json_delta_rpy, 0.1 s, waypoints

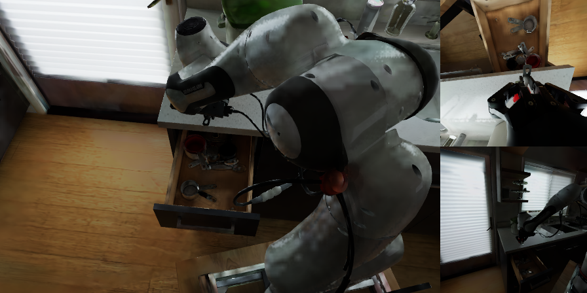R 510 145 81, 6 -12 -99, 45 89 -8, 17. Camera -125 238 881, 54 -11 -84, -19 -98 1

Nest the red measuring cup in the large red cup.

{"arm": {"position": {"x": -47.9, "y": 30.9, "z": 17.9}, "rotation": {"roll": 4.4, "pitch": 5.0, "yaw": 11.7}, "grip": 0.00}}
